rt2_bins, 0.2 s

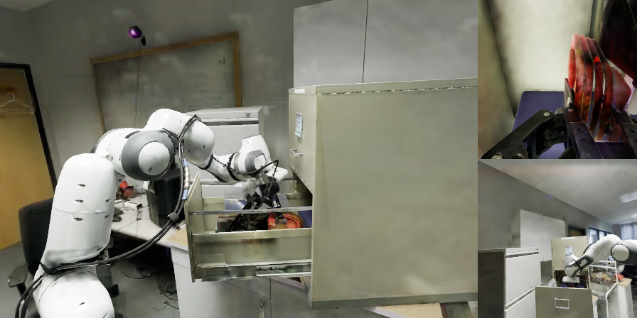R 669 -178 279, 17 -26 -95, 84 55 0, 25. Camera -177 -554 752, 81 53 -24, 54 -84 -5

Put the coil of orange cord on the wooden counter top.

0 121 136 150 127 127 128 255
